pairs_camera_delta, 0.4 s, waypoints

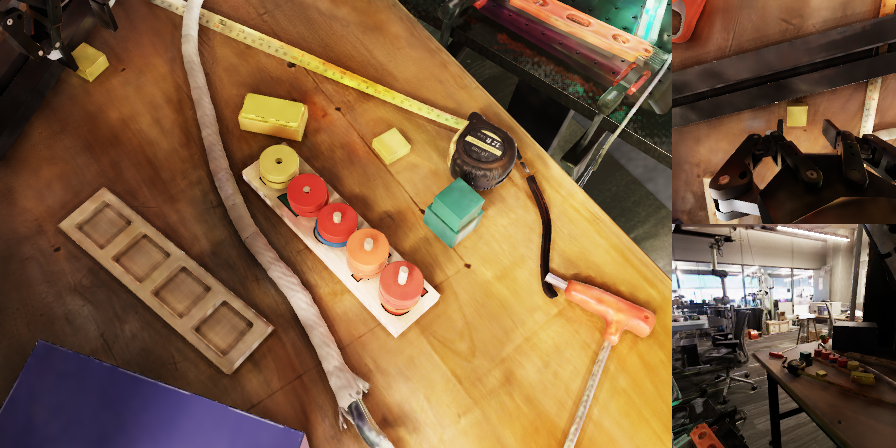R -253 -186 653, 2 44 90, 56 -75 36, 52. Camera 537, 1 -45 -89

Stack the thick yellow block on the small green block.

position x=-6 y=+12 z=+19 rotation rx=-1.1 ry=-1.2 rz=+0.6 grip=+1
